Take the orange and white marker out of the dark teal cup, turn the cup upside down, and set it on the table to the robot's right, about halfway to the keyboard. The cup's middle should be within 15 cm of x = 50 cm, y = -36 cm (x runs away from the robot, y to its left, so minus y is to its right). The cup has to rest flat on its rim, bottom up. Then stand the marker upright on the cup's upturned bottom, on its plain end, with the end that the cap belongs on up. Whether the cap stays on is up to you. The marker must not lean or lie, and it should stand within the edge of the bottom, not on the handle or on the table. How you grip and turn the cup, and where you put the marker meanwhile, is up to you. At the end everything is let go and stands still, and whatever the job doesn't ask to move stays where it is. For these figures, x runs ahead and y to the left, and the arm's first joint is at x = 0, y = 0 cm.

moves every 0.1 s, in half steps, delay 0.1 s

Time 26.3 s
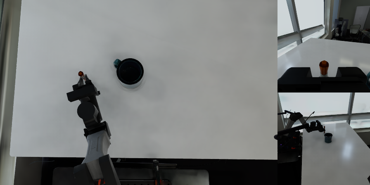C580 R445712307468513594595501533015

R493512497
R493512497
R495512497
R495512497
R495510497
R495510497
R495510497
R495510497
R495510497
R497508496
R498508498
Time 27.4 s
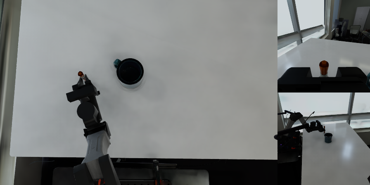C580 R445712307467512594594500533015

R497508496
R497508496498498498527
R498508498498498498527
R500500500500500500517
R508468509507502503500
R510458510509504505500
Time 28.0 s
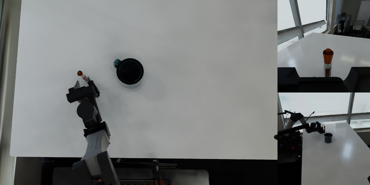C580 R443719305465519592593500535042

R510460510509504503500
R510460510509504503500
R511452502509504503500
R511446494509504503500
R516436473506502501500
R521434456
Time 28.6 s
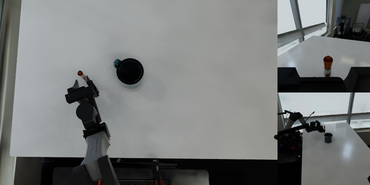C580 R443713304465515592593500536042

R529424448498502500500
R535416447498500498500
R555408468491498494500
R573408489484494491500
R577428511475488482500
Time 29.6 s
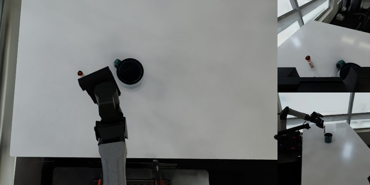C580 R468689294465558574590501543042

R548540542460468470500
R546546543467470473500
R539544538473474476495
R535544536480478479495
R528538530487482484500
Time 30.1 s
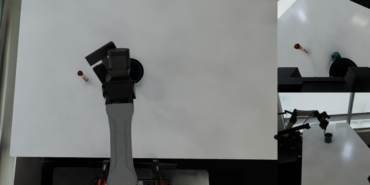C580 R478694298466583544582503557036

R525536524490488488500
R520530519494492491500
R517526515499496492500
R514524510497498494500
R511524506497498494500
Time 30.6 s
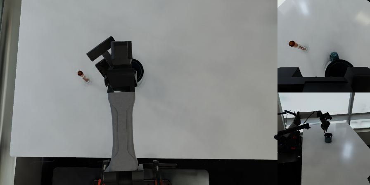C580 R480696301467586539579502562036

R512524508
R511524506495500495500
R509522506
R507516503
R504506501
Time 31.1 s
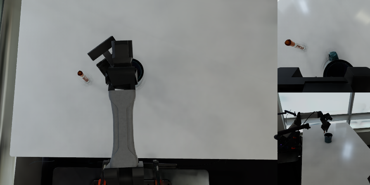C580 R481699301469587537578502562036

hold
R500496500
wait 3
R500508500
R500518500
R502540498
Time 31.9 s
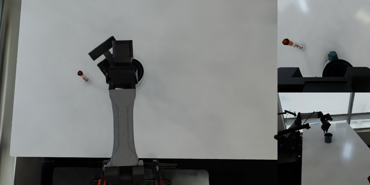C580 R481700302469588537578501562036

R503560491498498500500
R505560483
R506542487
R503518491
R501502492
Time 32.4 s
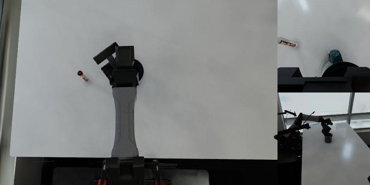C580 R482715302470589535578502562036

R499488492
R499478492
R497472494507498503500
R497472496507498503500
R497472494507498503500
R497470494507498503500
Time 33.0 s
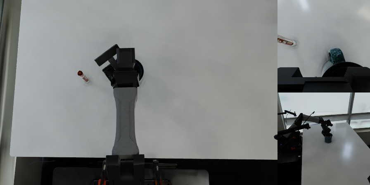C580 R483718302470589534578502562036

R495472497
R496480499
R496492499
R497506496
R500510498
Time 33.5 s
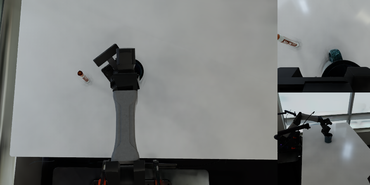C580 R482713301468587538578501563036

R500508498
R500506500
R500506500
R500504500
R500504500
R500504500
R500504500
R500504500
R500504500
R500504500
R500504500
R500504500
R500504500
R500504500
R500504500498500500464
R500504500498500500464
R500504500498500500479
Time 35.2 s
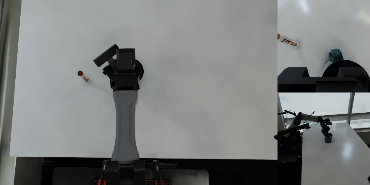C580 R482713301468587537577502563016

R500504502498502498490
R500504502498502498490
R500504502500502498490
R502490502
R504480499
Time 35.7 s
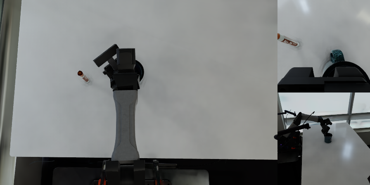C580 R482713301468587537577502563011

R512464476500514500490
R521450456502526500490
R532444419504546499490
R544438395504562497490
R556438401506574497490
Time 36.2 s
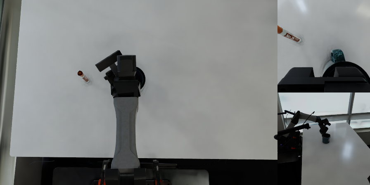C580 R484713292471589536584505554010

R561438418509582496490
R562440446515584493490
R562440463517586493490
R560440485519582493490
R562442497519580493490
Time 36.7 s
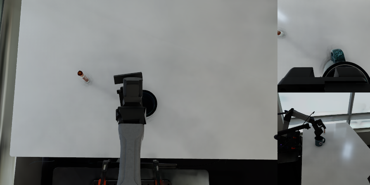C580 R493713275493591540600504509010

R560448506519570493490
R554456509519562493490
R544462510519550493490
R536470510517540493490
R526482508515526493490
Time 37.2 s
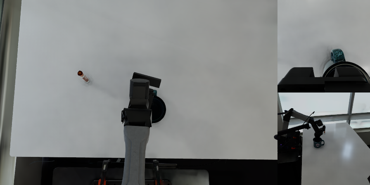C580 R502712275511591541596502471010

R519494505513516492490
R514498502511510492490
R514500500509506492490
R512498498507504493490
R509498492505504495490
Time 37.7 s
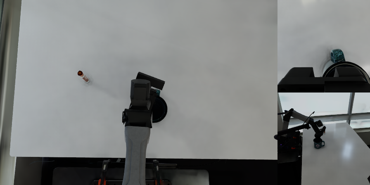C580 R503713276515589544593502464010

R508498490503502495490
R508498488
R508498488
R508498488
R506498491
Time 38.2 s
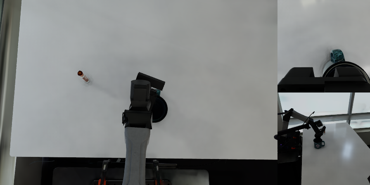C580 R504713277516588545593502463010

R506498491
R506500491
R505500493
R503498495
R504498497
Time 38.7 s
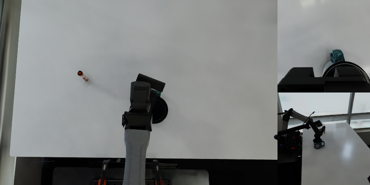C580 R504713276517587546593501463010

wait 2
R502500498500500498526
R502500498500500500526
R500498500500500500522
R493492507
R490492510503498506500
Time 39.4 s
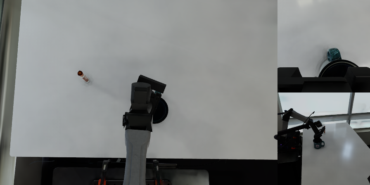C580 R506714274520588544592498461036

R488492510503498506500
R488492510503498506500
R490480512505498505500
R494468511
R496442513
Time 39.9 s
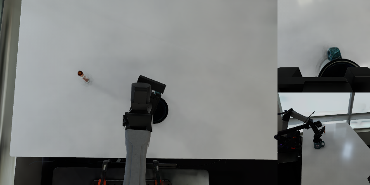C580 R505714273520588542592498462036

R497420517508500501500
R498402523510500500500
R498398525512500500500
R506414525509498503500
R514430524503494504500
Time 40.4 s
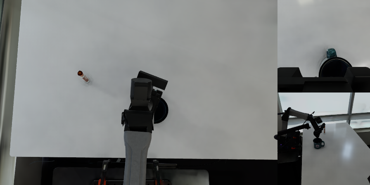C580 R505701274519589542592498462036

R533460535495486505505
R551492546485480507505
R555526547477476508507
R550546542473474509500
R535538536481476507500
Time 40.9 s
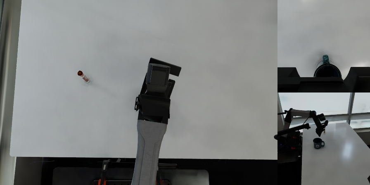C580 R514691279513592536595499468042

R525526536489478506500
R510518525494484503500
R503518520498490502500
R500522510496494503500
R500524510496496503500
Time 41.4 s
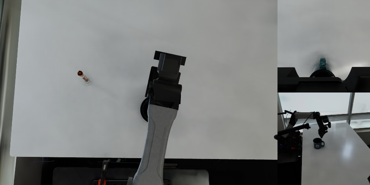C580 R518692282508594532597500477043

R502524510
R501524508
R501524506
R503516504
R503506504
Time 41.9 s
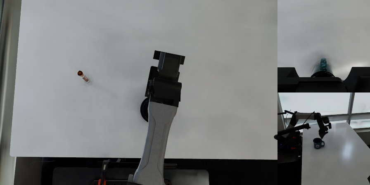C580 R518695283506595530598500479043

hold
R501498504
hold
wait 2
R502510512498502500500
R504518522
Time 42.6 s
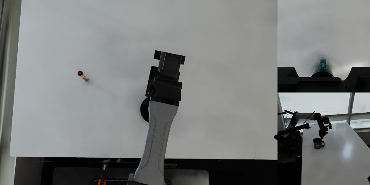C580 R518695284506595531598501479043

R505542530490504502500
R505562530484504503500
R502580520480504503500
R499588504478504504500
R497580492480504503500
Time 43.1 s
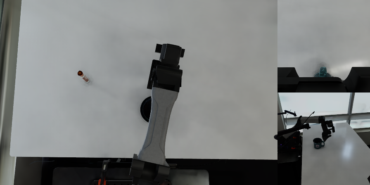C580 R520706290505597524598501479043

R498570490486504502500
R498552490490504502500
R495548485490504502500
R495536483490504502500
R495528481490504502500
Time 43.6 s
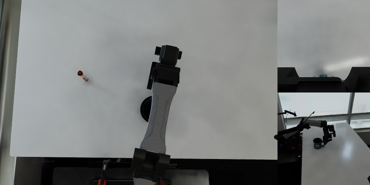C580 R520717291504598519598501478043

R495518483492504501500
R495516483492502501500
R495514483492502501500
R495512485492502501500
R496508489494502501500
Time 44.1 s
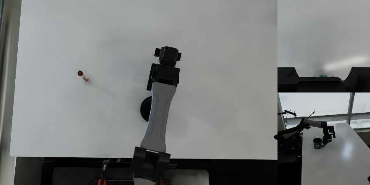C580 R520719290503598517598501478043

R499504492
R499504492
R499504492
R499502494
hold
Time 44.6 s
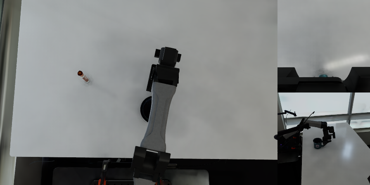C580 R519720289503599516597501477043

hold
hold
hold
R500498502502500500460
R500498502502500500460
R500498502500500500471
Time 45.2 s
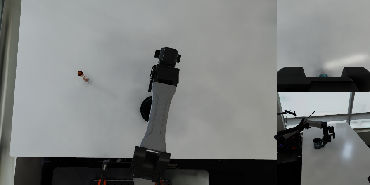C580 R519720288503599515597501477025

R500498502502500500478
R500498502502500498478
R500498502500500498478
R502490502506500499490
R504480501511500496490
R502462498523500494490
R504442497533500492490
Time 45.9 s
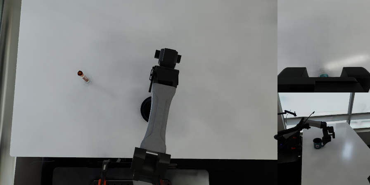C580 R519720289503598518597501476022

R506420489547500488490
R509404482558500484490
R514398477568502482490
R520398474571504479490
R523404468571506479490
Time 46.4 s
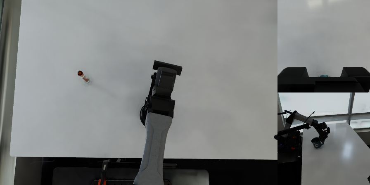C580 R519710287511584553597502476022

R524412461569506478490
R524424461569506478490
R523434459569508476490
R522450462565508476490
R522462462561508477490
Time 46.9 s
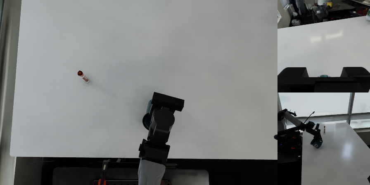C580 R523699282523543587596502473022

R518476466551506481490
R517488469544506482490
R513498479534504486490
R512506488528502487490
R509514492517502491490
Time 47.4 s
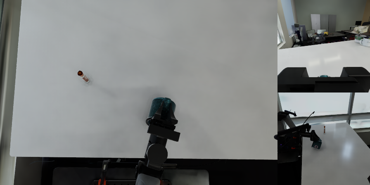C580 R525695277529504596596502471022

R507522495509500494490
R504522497
R503522495
R501520496494500499514
R501520496492500499514
